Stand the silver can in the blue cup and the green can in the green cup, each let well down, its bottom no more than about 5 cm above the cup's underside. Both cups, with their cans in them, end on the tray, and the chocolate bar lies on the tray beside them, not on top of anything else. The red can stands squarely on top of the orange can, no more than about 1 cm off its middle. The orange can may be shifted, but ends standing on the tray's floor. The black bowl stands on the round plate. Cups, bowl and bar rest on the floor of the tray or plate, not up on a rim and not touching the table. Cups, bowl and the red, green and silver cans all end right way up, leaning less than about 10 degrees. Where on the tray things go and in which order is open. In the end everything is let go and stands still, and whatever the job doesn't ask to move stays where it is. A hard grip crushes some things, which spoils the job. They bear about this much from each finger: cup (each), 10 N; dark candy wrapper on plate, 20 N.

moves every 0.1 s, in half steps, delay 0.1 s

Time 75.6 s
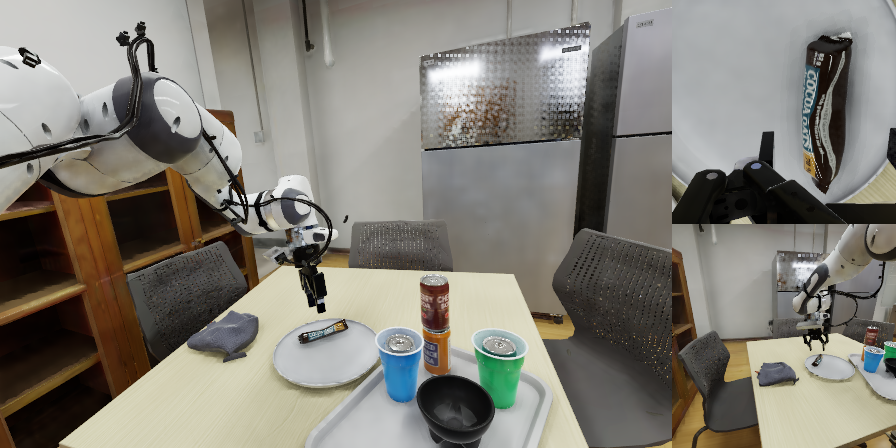C514 R477607444508598480459522589072e433494354

R504508504
R502508504
R502506502
hold
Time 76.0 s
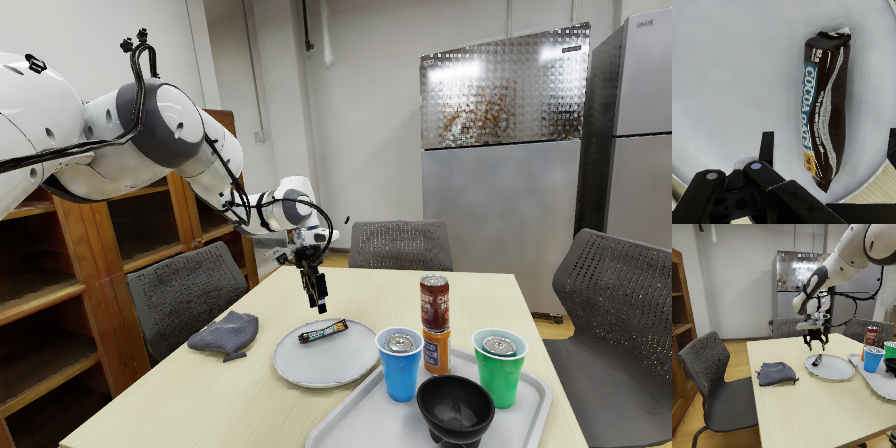C514 R477608444508598479461522589072e433496354

hold
R500496500
R498496500
hold
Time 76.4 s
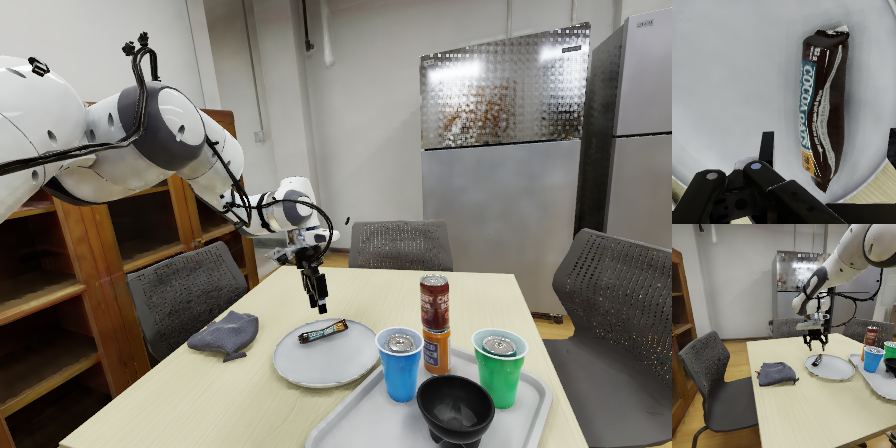C514 R477608445508598480461522589072e433497354

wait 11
R503516490
R505534482
R505552480
R507566486
R506566496504498500500
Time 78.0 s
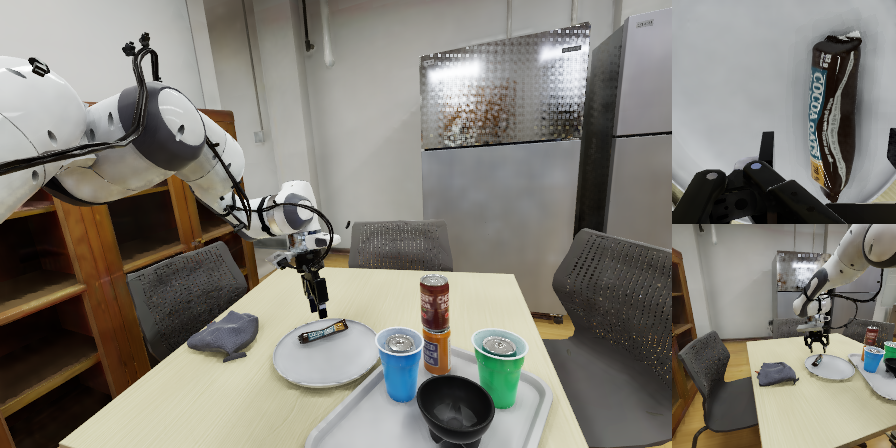C514 R477613441508597478462524589072e433497355

R506562502506498500500
R504550508506498500500
R503540510506498502500
R503530512506498502500
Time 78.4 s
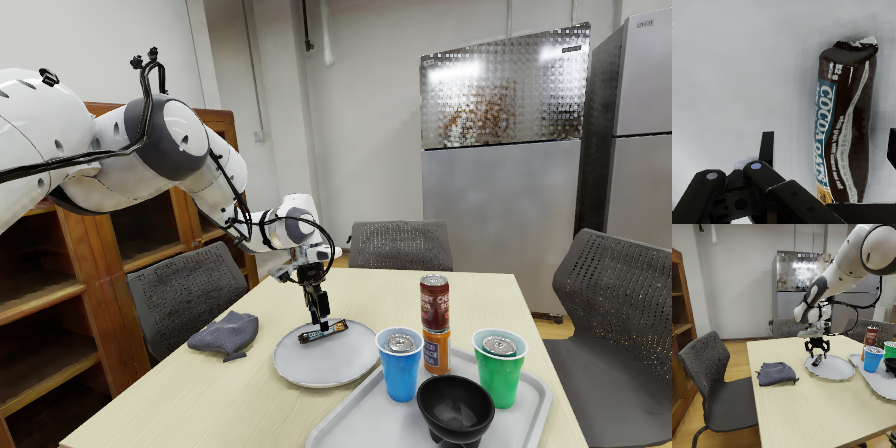C514 R478620440508597478462524589072e433500355

R503524514506496500500
R505520514506496500500
R505516514506496500500
R505514514506496500500
